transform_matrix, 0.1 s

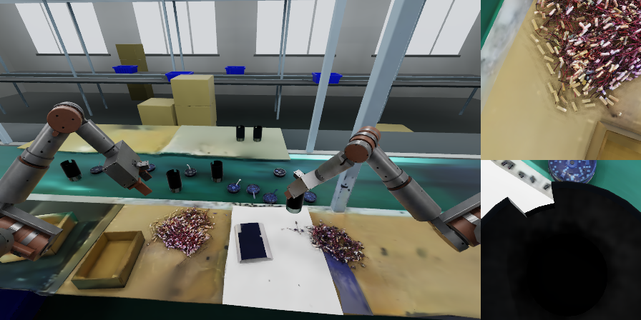R 693 -201 148, 46 30 -83, 55 -84 0, 65. L 669 318 202, 15 -39 -91, -93 -36 0, 72. Base. Camera 146 0 618, 85 0 -52, 0 -100 0
right matrix: 0.696 0.548 0.463 0.693 0.460 -0.836 0.299 -0.201 0.552 0.005 -0.834 0.148; gripper: 0.065
left matrix: 0.328 -0.933 0.152 0.669 -0.847 -0.361 -0.389 0.318 0.418 -0.001 -0.909 0.202; gripper: 0.072
base: 0.000 0.000 0.000

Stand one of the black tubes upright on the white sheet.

right matrix: 0.703 0.536 0.468 0.696 0.449 -0.844 0.292 -0.190 0.552 0.005 -0.834 0.147; gripper: 0.064
left matrix: 0.328 -0.932 0.154 0.669 -0.847 -0.362 -0.389 0.318 0.418 -0.003 -0.908 0.202
